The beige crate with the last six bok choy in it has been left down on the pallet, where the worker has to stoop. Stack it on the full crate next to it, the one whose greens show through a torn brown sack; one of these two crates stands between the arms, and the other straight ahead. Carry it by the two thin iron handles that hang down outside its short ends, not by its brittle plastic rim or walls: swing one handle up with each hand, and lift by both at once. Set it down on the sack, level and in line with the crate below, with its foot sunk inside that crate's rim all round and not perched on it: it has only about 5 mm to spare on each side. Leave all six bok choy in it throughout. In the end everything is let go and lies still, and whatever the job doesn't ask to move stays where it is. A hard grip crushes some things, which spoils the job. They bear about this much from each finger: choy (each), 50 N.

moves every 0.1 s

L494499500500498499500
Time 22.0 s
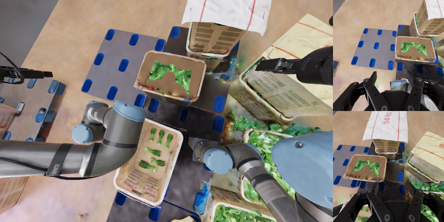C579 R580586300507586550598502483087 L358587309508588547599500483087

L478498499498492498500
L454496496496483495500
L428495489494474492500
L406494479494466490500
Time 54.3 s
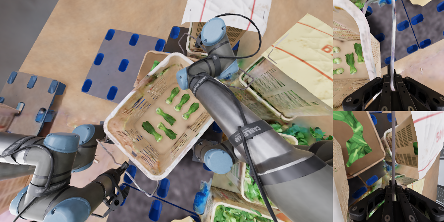C579 R563638361540582542556442559009 L428642196497600498431496427010

R512499509 L501498517
R512499509501503500492 L501498518500503499490
R511498509 L501498517
R511498508501503500492 L500498516500502499490
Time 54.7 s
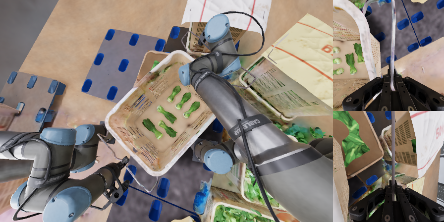C579 R567638363541582541558442557009 L428642203497600498429496430010

R510498508 L500498516
R511498508501503500492 L500498517500502499490
R511498508 L500498517500502499490
R511498508501503500492 L500498517500503499490
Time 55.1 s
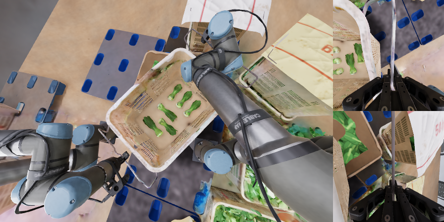C579 R571638365542582540560442556009 L427642208497600498428496431010

R511499508 L501498517
R511498508500503499492 L500498517500502499490
R511498507 L501498517500502499490
R511498507501503499492 L500498517
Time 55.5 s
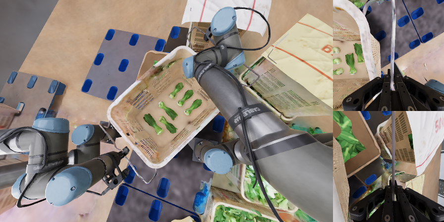C579 R575638367544582538561442554009 L427642215497600497425496434010

R511499506 L500498517500502499490
R510498507501503500492 L500497517501502499490
R510498507 L500497517501503499490
R510498506500503500492 L500498517
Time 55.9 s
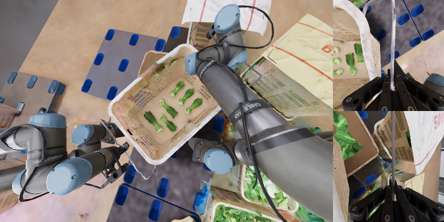C579 R578638369544582537563442552009 L426641220497600498424496436010

R511499506 L499498517500502499490
R511498506501503499492 L500498517500502499490
R511499506 L500498517500503499490
R510498506501503499492 L500498516
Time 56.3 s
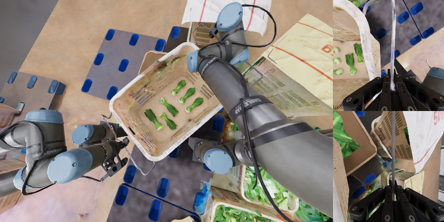C579 R582638370546581536564442550009 L425642226497600498421496438010

R509498506 L499498517500502499490
R509498505500503500492 L499498517500502499490
R510498505 L499498518501503499490
R510498505501503500492 L499497517
